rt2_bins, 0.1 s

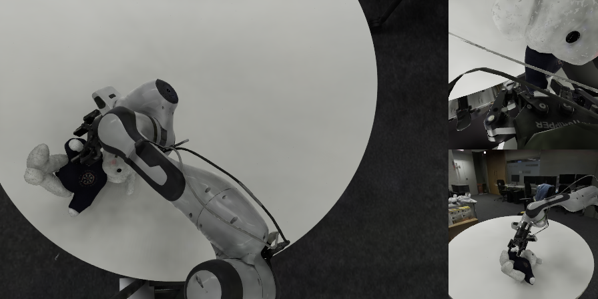R 593 226 113, -27 80 -54, -93 -6 37, 79. Camera 419 -162 1243, 13 0 -99, -4 -100 0

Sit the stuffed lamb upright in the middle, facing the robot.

0 128 128 128 128 128 128 27
